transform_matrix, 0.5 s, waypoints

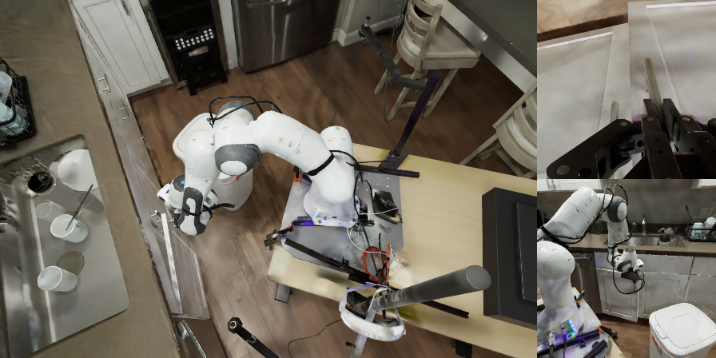R 578 196 -255, 28 16 -95, -50 87 0, 13. Camera 71 500 1046, 12 -42 -90, -96 -28 0
matrix: -0.824 -0.495 0.276 0.578 -0.470 0.869 0.156 0.196 -0.317 -0.001 -0.948 -0.255; gripper: 0.013

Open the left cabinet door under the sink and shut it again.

matrix: -0.724 -0.619 0.304 0.628 -0.572 0.785 0.236 0.229 -0.385 -0.003 -0.923 -0.254; gripper: 0.000
